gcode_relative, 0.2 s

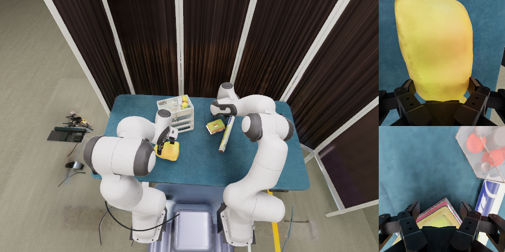R 649 -179 48, 0 0 -100, -14 -99 0, 65. L 362 211 102, -11 15 -98, -99 7 12, 77. Camera -197 24 1241, 54 1 -84, 3 -100 1

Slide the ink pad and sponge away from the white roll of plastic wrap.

T1 G91 G1 X2.0 Y0.2 Z-0.8 A0.0 B0.0 C0.0 S65.0
T2 G91 G1 X-0.5 Y-0.3 Z-0.5 A0.0 B0.0 C0.0 S37.9
